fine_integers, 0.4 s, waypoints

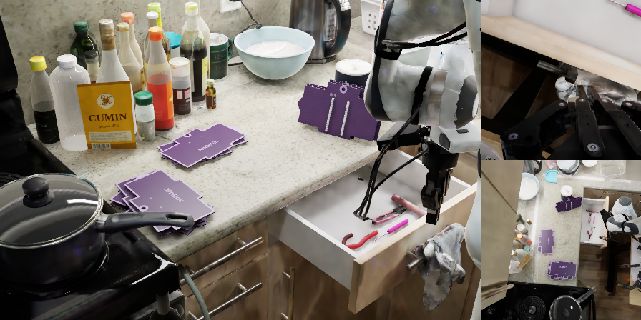R 313 -277 -1, -11 8 -99, 35 -93 -11, 8. Camera -243 638 764, 66 -52 -54, -62 -78 0
31305,-27740,-148,-29909,-5474,1393,790

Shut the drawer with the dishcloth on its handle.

26680,-22418,-437,-30020,-726,1586,202
